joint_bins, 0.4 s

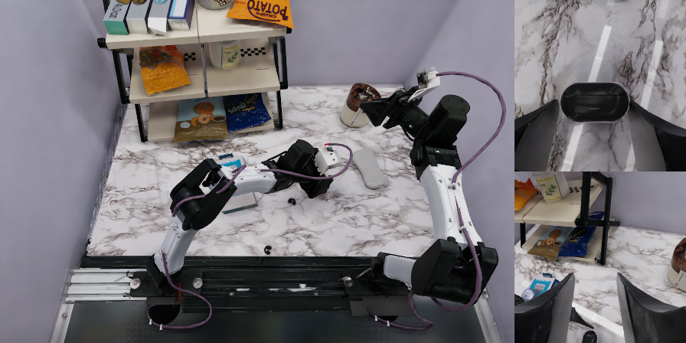R joints -11 69 60 6 -43 14, 388 -258 338, 85 52 -3, 50 -82 -28, 45. L joints -53 121 79 10 17 9, 307 -163 59, 26 -81 -53, -95 -31 1, 69. Camera -184 54 959, 50 -1 -86, -1 -100 1

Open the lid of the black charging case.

131 130 126 134 132 130 109 131 126 121 169 128 119 69
